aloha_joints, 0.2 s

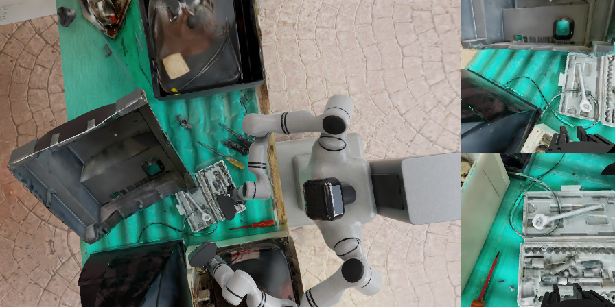R joints 61 112 -133 -85 -138 -83 238, 337 -10 72, 26 9 -96, 35 -94 1, 27. L joints -53 -85 100 83 120 89 -158, 467 158 220, 36 -22 -91, -84 -50 -21, 21. Camera 319 -102 1511, 0 -6 -100, -99 13 -1
[-0.930, -1.480, 1.739, 1.450, 2.103, 1.548, -2.765, 0.33, 1.072, 1.947, -2.323, -1.477, -2.415, -1.454, 4.151, 0.44]

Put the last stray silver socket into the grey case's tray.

[-0.930, -1.480, 1.739, 1.450, 2.103, 1.548, -2.765, 0.32, 1.064, 1.890, -2.299, -1.698, -2.384, -1.606, 4.250, 0.42]
